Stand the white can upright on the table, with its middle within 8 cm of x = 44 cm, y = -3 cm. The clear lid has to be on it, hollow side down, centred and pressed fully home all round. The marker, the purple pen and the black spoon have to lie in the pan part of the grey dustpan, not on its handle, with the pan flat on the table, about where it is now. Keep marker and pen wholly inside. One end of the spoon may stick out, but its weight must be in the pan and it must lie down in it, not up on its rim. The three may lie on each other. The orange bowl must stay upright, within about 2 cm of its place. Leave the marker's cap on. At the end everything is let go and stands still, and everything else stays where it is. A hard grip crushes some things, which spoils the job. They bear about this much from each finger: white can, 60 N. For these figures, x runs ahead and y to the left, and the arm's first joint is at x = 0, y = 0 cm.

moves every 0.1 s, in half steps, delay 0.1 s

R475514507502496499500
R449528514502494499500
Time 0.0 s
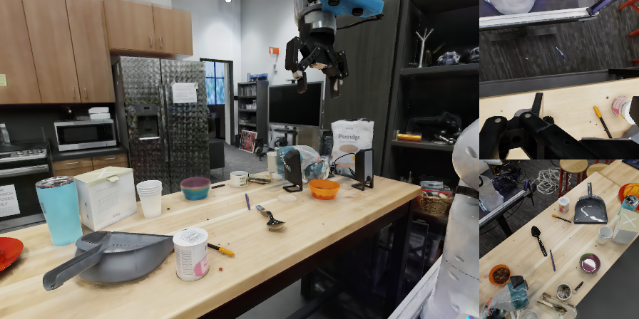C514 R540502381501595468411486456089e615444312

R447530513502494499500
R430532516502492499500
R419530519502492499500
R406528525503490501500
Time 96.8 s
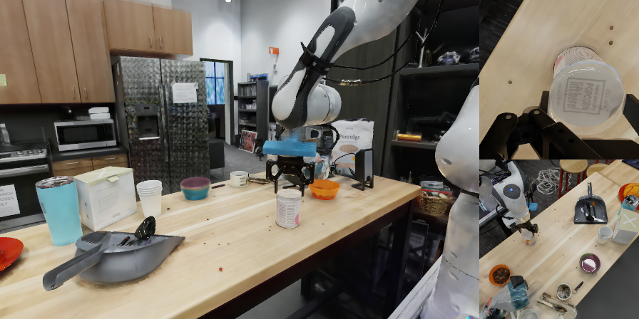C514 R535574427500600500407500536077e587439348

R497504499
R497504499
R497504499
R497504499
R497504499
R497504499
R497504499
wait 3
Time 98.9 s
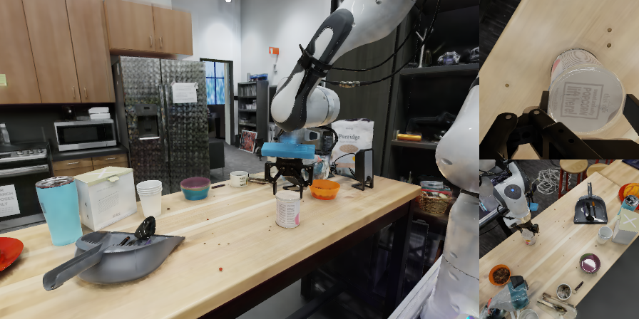C514 R534575427500600500407500536077e586439349

R504530498
R504524498
R504528500
R504534498
R504536498
R505542498
R505548498
R505550498
R505550498
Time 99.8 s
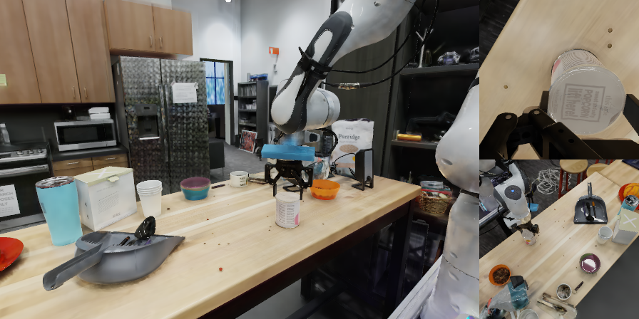C514 R534576427499600500407499536077e586439350

R505550498
R505550498
R505550498
R505550498
R505550498
R505550498
R505550498
R504526498
R500502500
R500502500499500498514
R502502499499500498511
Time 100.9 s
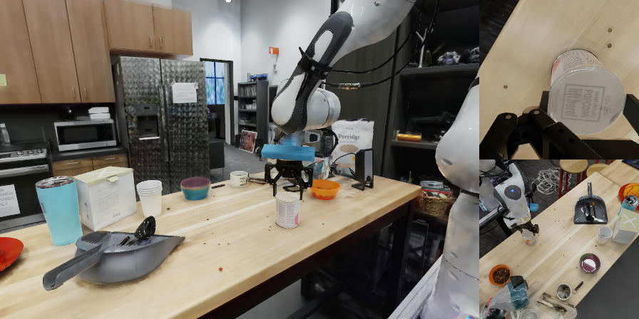C514 R534576427499600500407499537077e586439350

R502504499499500498511
R502502499499500498505
hold
hold
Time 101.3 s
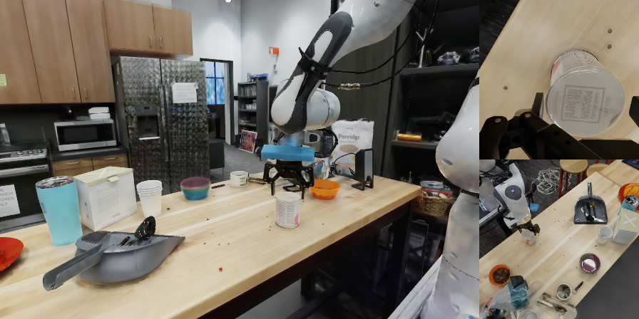C514 R534577427499600500407499537089e586439349

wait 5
R503476501
R501452502
R503414501
R502382499
R505362496
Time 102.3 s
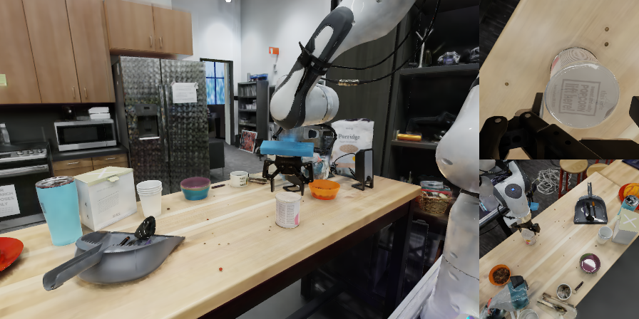C514 R533570428500600500407500537089e588438346

R506354493
R507372490
R507394490
R504432489
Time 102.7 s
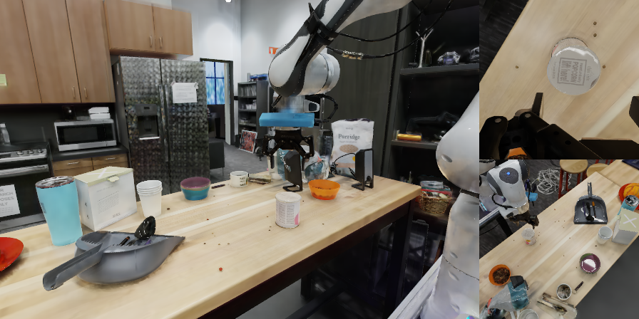C514 R534551428501600501407500537089e593437337

R502464490
R502484490
R500494491
R501494493
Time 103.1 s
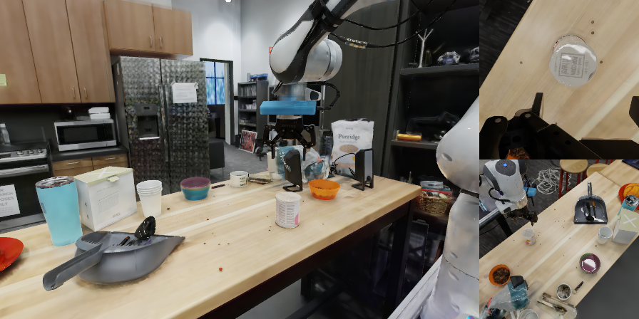C514 R534548428501600501407500537089e594437333

R501494493
R499494494
R498494495
R497494497
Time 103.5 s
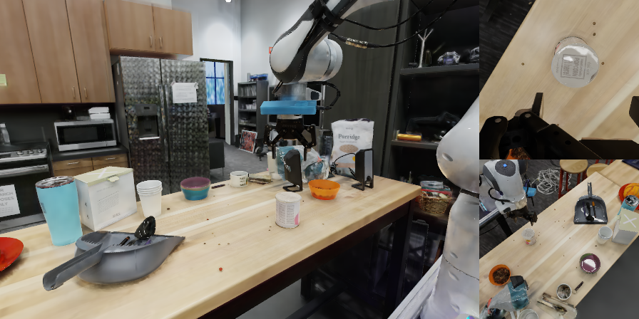C514 R534547427501600500407501537089e595437333

R498494496
R499496498
hold
hold
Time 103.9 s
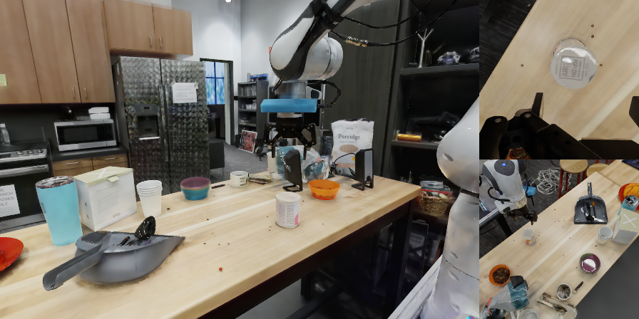C514 R534546427500600500407500537089e595437333

hold
hold
hold
hold
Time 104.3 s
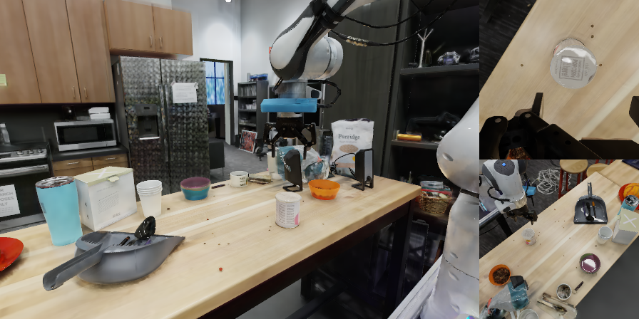C514 R534546427500600500407500537089e595437333

hold
hold
hold
hold
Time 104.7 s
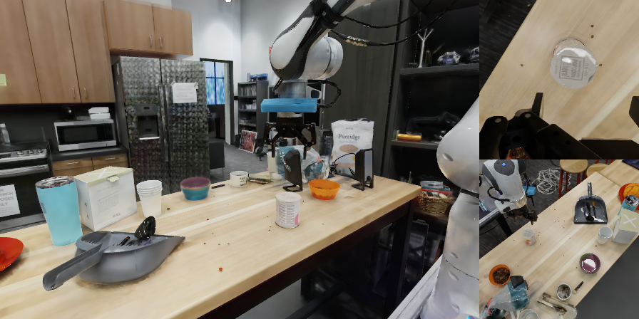C514 R534546427500600500407500537089e595437333

hold
hold
hold
hold
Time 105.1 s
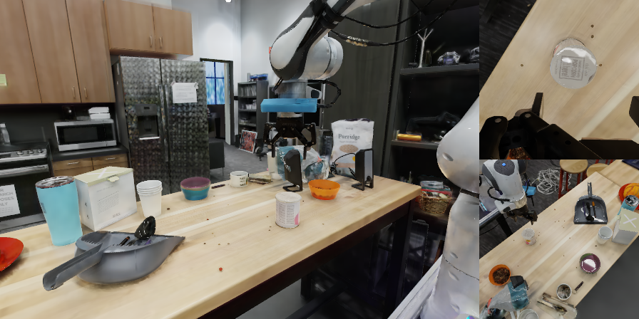C514 R534546427500600500407500537089e595437333

done
